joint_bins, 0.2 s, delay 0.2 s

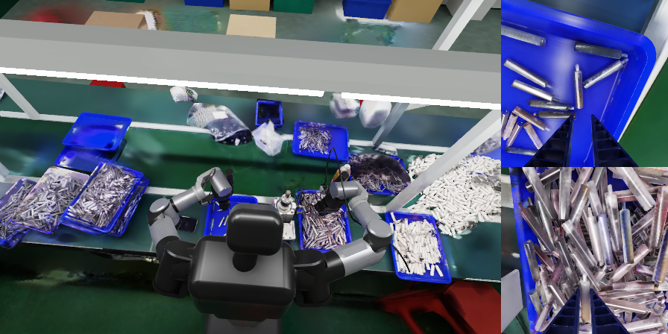R joints -55 -78 60 -83 -98 69 -85, 370 -369 78, 4 18 -98, 17 -97 -17, 13. L joints -56 40 -46 -93 59 93 -71, 395 120 65, 4 -1 -100, 96 27 3, 22. Camera -183 -10 1378, 53 1 -85, 6 -100 3

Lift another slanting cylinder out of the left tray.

126 124 126 125 125 132 128 66 131 126 126 133 125 123 130 53
